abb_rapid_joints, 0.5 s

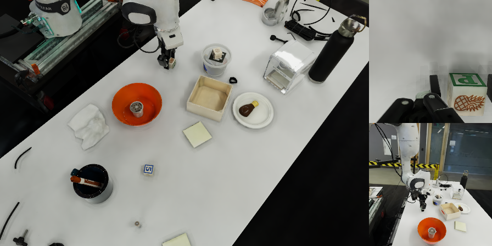R joints 6 28 6 -143 -20 172 21, 422 128 19, -1 1 -100, -18 98 1, 48. Camera 886 -445 903, -26 38 -89, 82 57 1
MoveAbsJ [6.1,28.2,6.2,-143.4,-19.5,171.6,20.7], vmax, fine, tool0;
g_MoveTo 48.0;

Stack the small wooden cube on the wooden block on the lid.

MoveAbsJ [7.4,28.6,5.5,-142.3,-19.4,170.8,23.0], vmax, fine, tool0;
g_MoveTo 0.3;
